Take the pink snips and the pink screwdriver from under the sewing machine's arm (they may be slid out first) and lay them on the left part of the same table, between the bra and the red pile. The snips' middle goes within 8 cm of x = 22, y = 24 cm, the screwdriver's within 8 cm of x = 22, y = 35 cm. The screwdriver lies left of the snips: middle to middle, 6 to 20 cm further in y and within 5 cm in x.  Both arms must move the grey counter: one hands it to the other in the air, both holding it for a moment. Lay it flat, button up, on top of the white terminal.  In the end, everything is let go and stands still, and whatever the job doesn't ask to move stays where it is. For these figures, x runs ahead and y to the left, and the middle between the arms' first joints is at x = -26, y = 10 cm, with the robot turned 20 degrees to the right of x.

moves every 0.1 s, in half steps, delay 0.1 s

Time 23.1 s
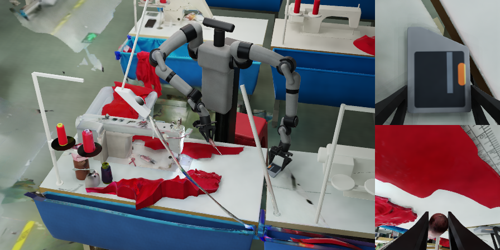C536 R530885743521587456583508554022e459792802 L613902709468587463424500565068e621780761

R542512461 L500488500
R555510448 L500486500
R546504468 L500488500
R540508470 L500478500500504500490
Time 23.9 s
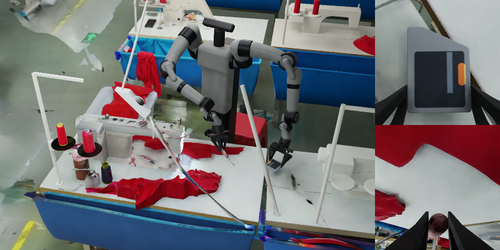C536 R545888725519587455584509554022e474801789 L612894709466586463427501568068e623774766

R545512459 L492456505500522500490
R554512447 L493442500496524500490
R547502470 L499460498497514499490
R545510474 L497464502497518499490
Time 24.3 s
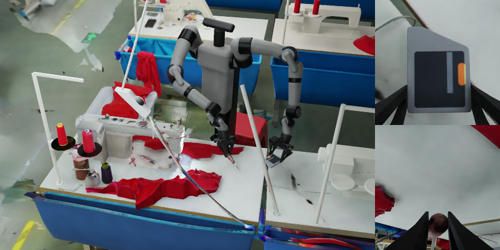C536 R552890717519587455584509553022e484805784 L611886709461586466436502577068e625770771

R544522462 L492458505497528499490
R542522461e562530486 L491456501496524500490
R549526476e558532491 L494462499496526500490
R544538479 L487464501496536500490
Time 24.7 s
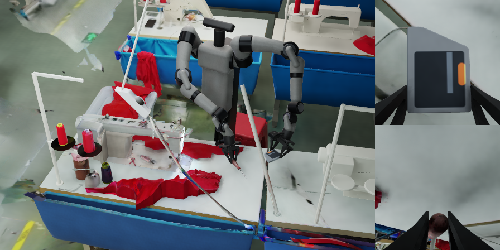C536 R558893709519587455584509553022e494808781 L610880711457586472450503586068e626767776

R530536483 L487462499494542502490
R523528492 L496462493491540501490
R516518499 L496466498493538500490
R511512502 L493466500494538499490
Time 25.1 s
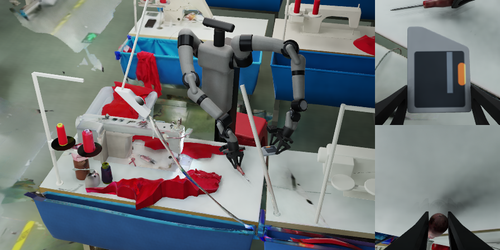C536 R563899706520587456584508553022e503812781 L607873712449584482476506597068e627765778

R504506502 L492464495493540500490
R501504502 L492464495493540500490
R502502503500498500520 L494468499494540499490
R501502502500498500520 L487468499493542500490
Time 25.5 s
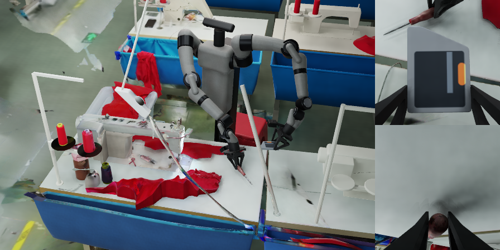C536 R564900706520587456584508553022e505813781 L606867712445584493503510599068e626765778

R501502502500498500518 L489468498493540500490
Re495510503 L490468499494540499490
R498490508e478508502 L492468498494538499490
R494478516 L491470497493538500490
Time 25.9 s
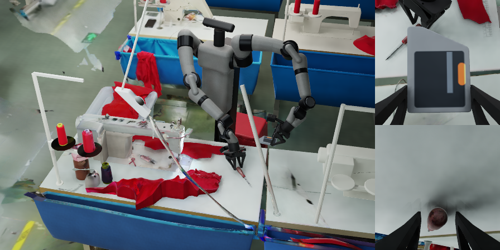C536 R565900706521587456583508555039e504813781 L604861713445583506531514594068e625765775

R477464524 L494480499496526500490
R465458520 L499490498499514498490
R464464518 L500496500501508497490
R467472512 L501496497499506498490
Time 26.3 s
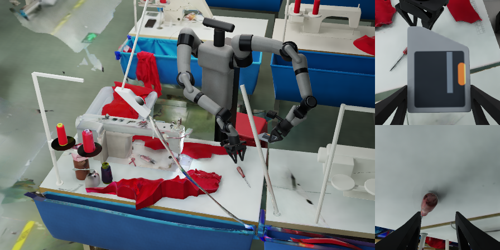C536 R564892711523587456583506556039e495812782 L603857713446583512545517588068e624766773

R474482507 L499496498
R480484506
R483484506
R483482506
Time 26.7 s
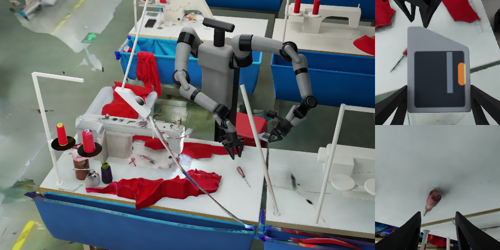C536 R562889714522587457583506555039e490810783 L602857713446583513547517587068e624766772

R483486504
R482490502
R484490501
R487490501
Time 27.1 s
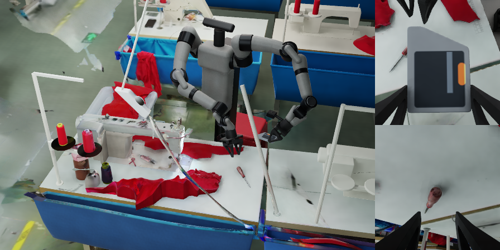C536 R560886715522587457583507555039e487809783 L603857713446583513547517587068e624766772

R487488501
R488490500
R489494498
R489498498
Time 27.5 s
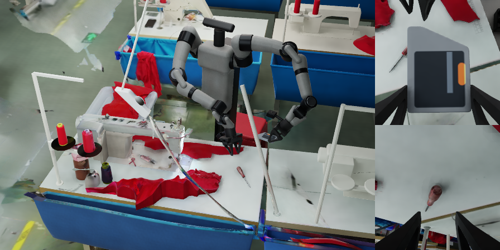C536 R560885716522587457583507555039e486808783 L603857713447583513547517587068e624766772

R492498498
R492498498
R493498497
R496500498
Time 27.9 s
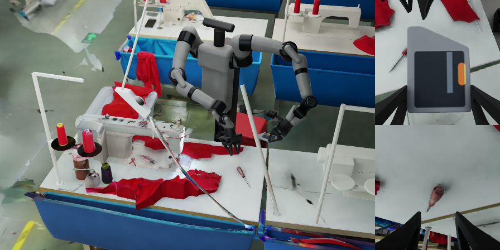C536 R559885716521587456583507555039e486808784 L603857713447583513547517587068e624766772

hold
hold
hold
R488498510500504496470
R478494521498508494470
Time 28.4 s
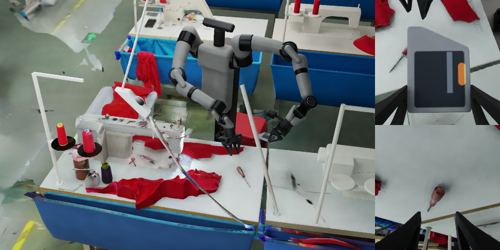C536 R558884716521587456583507555034e484808784 L603857713447583513547517587068e624766772

R459494536499516491482
R447492543500520488500
R444492546500520486500
R440494543499522487500
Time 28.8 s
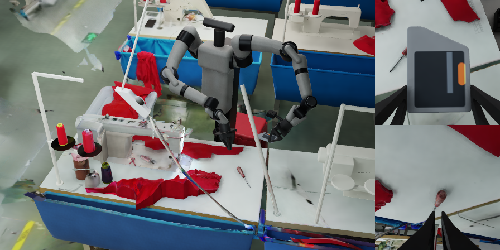C536 R552882724523585453589501546008e473809791 L603857713447583513547517587068e624766772

R441494549499522487500
R442494554500522486500
R460500538502514492500
R458498534502516492500
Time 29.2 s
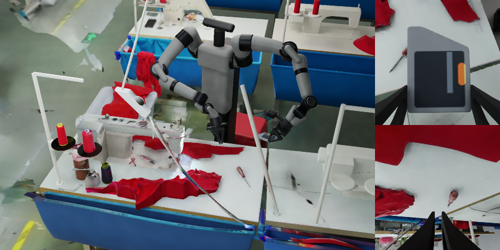C536 R541879732524582448594494534008e459809803 L603857713447583513547517587068e624766772

R459492543500520486500
R444496557502522484500e447506584
R458506534502514492500e467508557
R459502529500518488500
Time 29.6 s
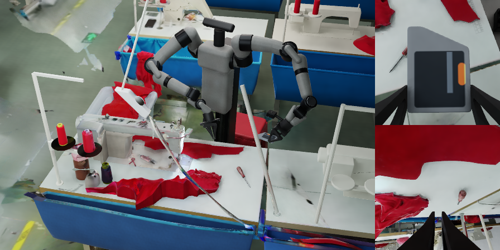C536 R533878740524581447596486523008e451808814 L603857713447583513547517587068e624766772

R452492529496524483500
R446500535500522486500
R442508532502522484500
R442502528499526479500
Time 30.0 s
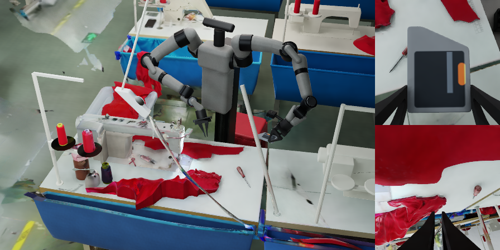C536 R523877745522578442597478508008e446807826 L603857713447584513547517587068e624766772

R456504524499520484500
R452508526500520486500
R448500526497524481500
R457502523497520485500
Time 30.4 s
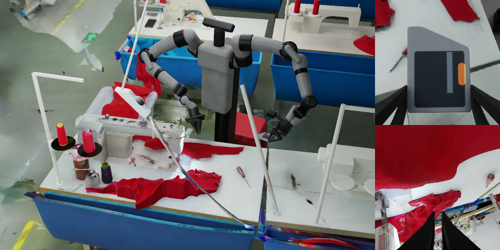C536 R513877749522575437594467493008e443805837 L603857713447584513547517587068e624766772

R451508524500520486500
R450498525499524479500
R456500521499520484500
R453506523500522486500
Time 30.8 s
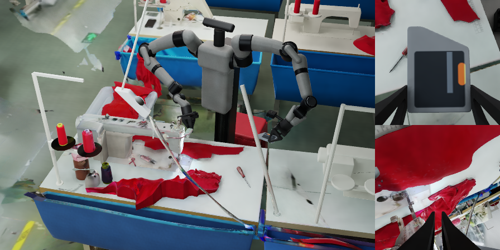C536 R502877753519572434588458480008e442802848 L603857713447584513547517587068e624766772

R447500522497526481500
R455502519497520485500
R451508517499522484500
R443508515498528478500e502480522
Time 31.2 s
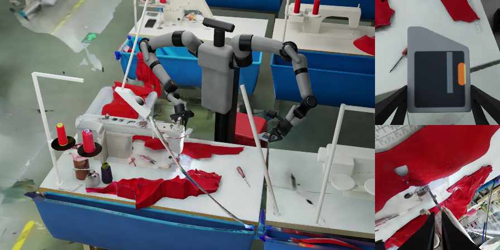C536 R492877757516570430580449468008e442798855 L603857713447584513547517587068e624766772

R454508513499520487500e501482513
R452512514500520488500
R439504508498526482500
R450504508499520487500
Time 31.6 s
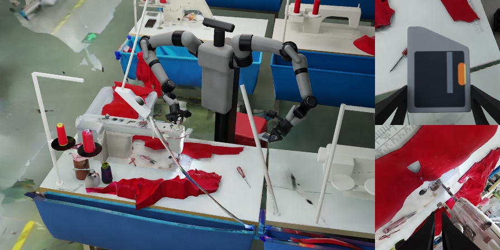C536 R484878759514567427567439457008e443796858 L603857713447584513547517587068e624766772

R453514516500520486500
R445512514497528481500
R450512511497522488500
R451512512499520487500
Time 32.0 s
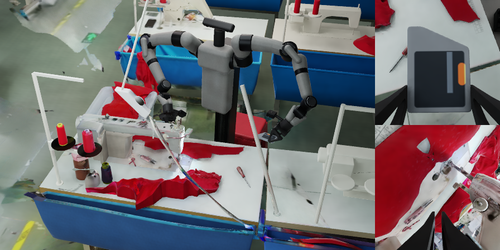C536 R473879760509565424553433448008e443795861 L603857713447584513547517587068e624766772

R442510513499526479500
R451510512500520488500
R452514514500520488500
R443512511497528481500
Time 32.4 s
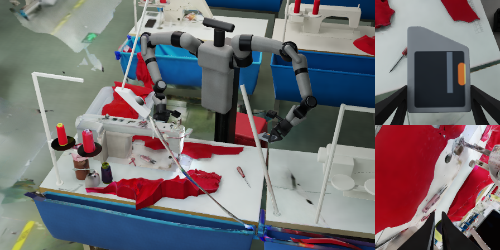C536 R463880762504564423537428442008e443794863 L603857713447584513547517587068e624766772

R450510511499520487500
R451516505500518488500
R444518493496522483500
R445518495499520487500
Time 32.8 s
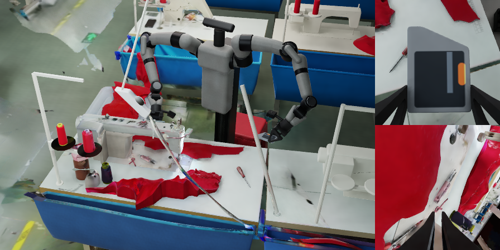C536 R452882763499563422520424438008e443794863 L603857713447584513547517587068e624766772

R458522487497516485500
R452526476496518483500
R445528474497520485500
R460536467497514488500
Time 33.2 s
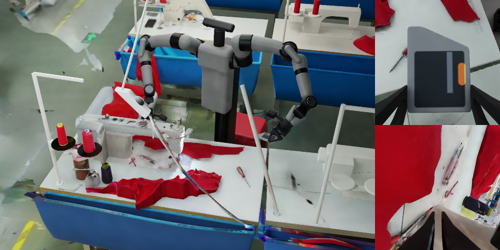C536 R440886760494563422504422437008e442798861 L603857713447584513547517587068e624766772

R471542455492510488500
R483538459494508490500
R498534456494506494500
R505530452496504498500
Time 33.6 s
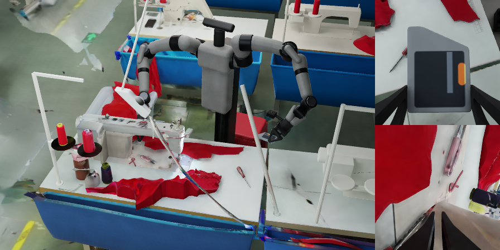C536 R433892752492561421495421439008e442807856 L603857713447584513547517587068e624766772

R505528452494504499500e509558477
R506520472e508540490
R508520483
R508518483502504499500
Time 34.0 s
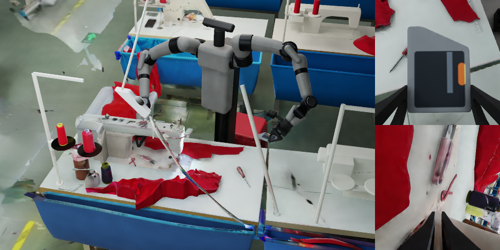C536 R432895744490558419493418443008e443815852 L603857713447584513547517587068e624766772

R507512474
R509510477
R504508483501502502500
R502508489
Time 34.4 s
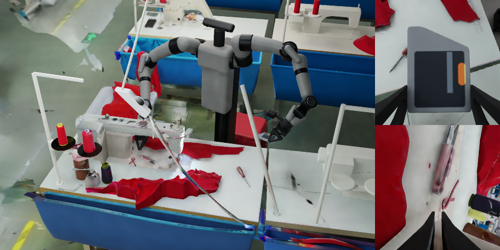C536 R434897740489558419491419442008e443818849 L603857713447584513547517587068e624766772

R502506489500502500500
R501506487
R501504487500504500500
R504506488
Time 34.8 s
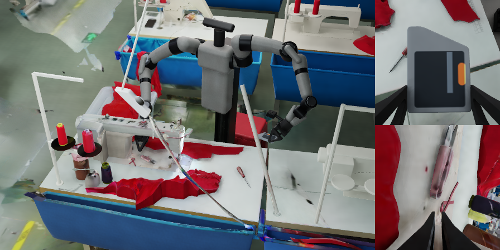C536 R434897738488558420491419442008e444819848 L603857713447584513547517587068e624766772

R505504492
R502504496
R497504499
hold
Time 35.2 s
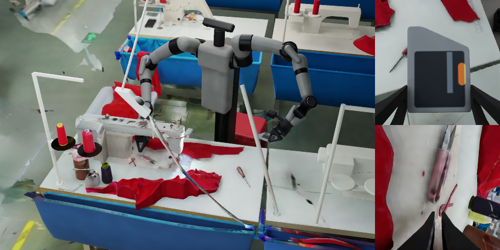C536 R434897737488558420490419442008e444820847 L603857713447584513547517587068e624766772

hold
hold
hold
hold
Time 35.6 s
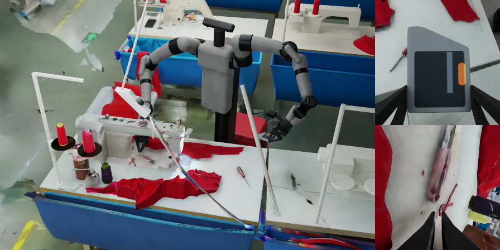C536 R434897737488558420490419442008e444820847 L603857713447584513547517587068e624766772

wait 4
R506500494503508501500
R510500489504514500500
R521498477502524496500
R534498468504530495500
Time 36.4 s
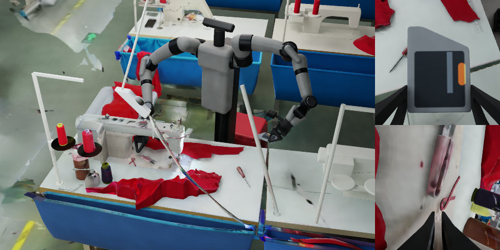C536 R432898736479560423487420441008e445822845 L603857713447584513547517587068e624766772

R537502469506530494500
R535504470505526492500
R522508479505518492500
R519512488506508494500
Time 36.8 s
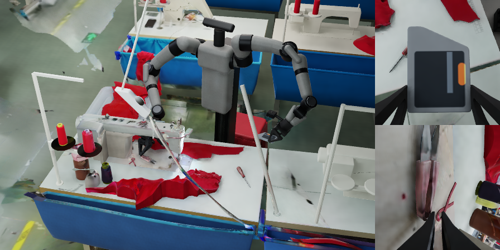C536 R436898730465563431473422443008e447827840 L603857713447584513547517587068e624766772

R511516498504502495500
R503520505505500497500
R503518505
R503520508505500497500
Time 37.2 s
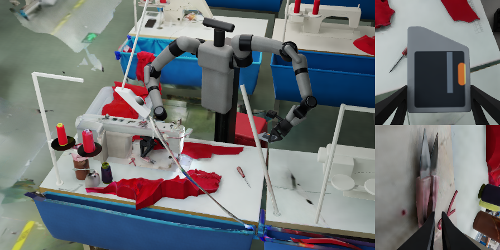C536 R438899729465565432471424443008e449829837 L603857713447584513547517587068e624766772

R504518509505500497500
R505518511505500497500
R503518515507502496500
R500518519507504496500
R495518525508508495500
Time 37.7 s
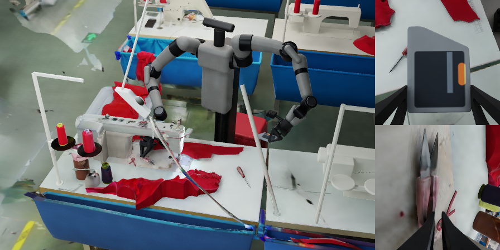C536 R438899728465565432470424443008e449829837 L603857713447584513547517587068e624766772

R492518529510512494500
R486518537512518492500
R482520542512522492500
R481520548511524491492
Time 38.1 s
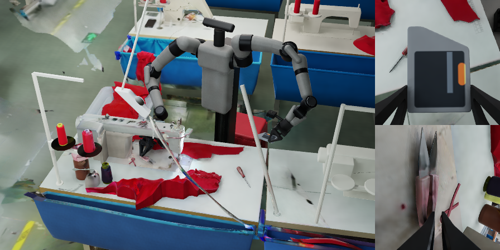C536 R436899731461568438463426443008e449829837 L603857713447584513547517587068e624766772

R483522551512528490492
R485518550514530489500
R488516548513532487500
R496518545512532485500
